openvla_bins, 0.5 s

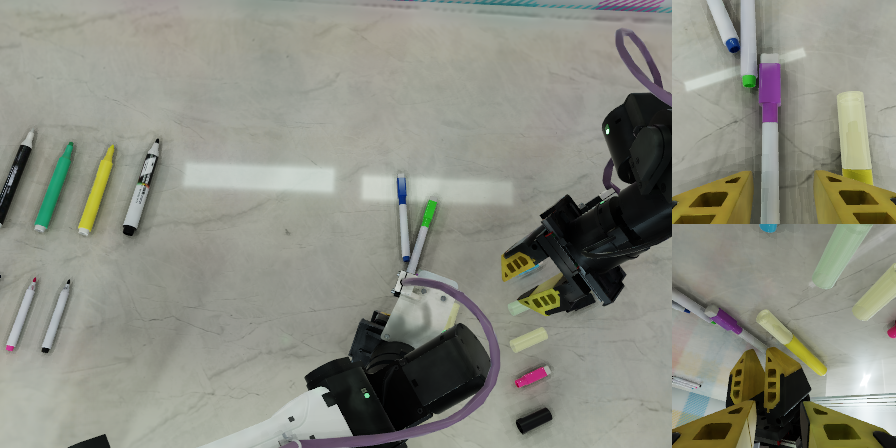R 193 63 680, -56 49 67, 58 81 -11, 22. L 82 121 737, 23 -25 94, 93 33 -14, 30. Camera 755, 0 -35 -94

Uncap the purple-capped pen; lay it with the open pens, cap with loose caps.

128 128 128 128 128 128 56 128 128 128 129 127 128 83
